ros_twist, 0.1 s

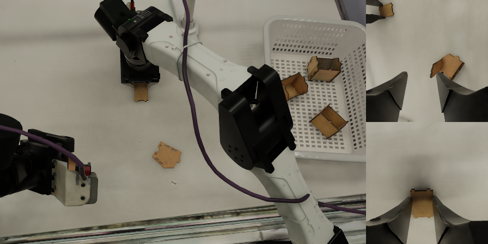R 403 37 16, 33 1 -94, 4 -100 0, 32. L 193 167 122, 40 -57 -72, -86 3 -51, 44. Camera 21 5 719, 37 -9 -93, -2 -100 9

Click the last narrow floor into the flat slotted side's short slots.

right_twist: {linear: {x: -0.020, y: 0.010, z: 0.086}, angular: {x: 0.19, y: 0.06, z: -0.28}}
right_gripper: {position: 0.021}
left_twist: {linear: {x: 0.019, y: -0.076, z: 0.014}, angular: {x: 0.03, y: -0.43, z: -0.45}}
left_gripper: {position: 0.044}
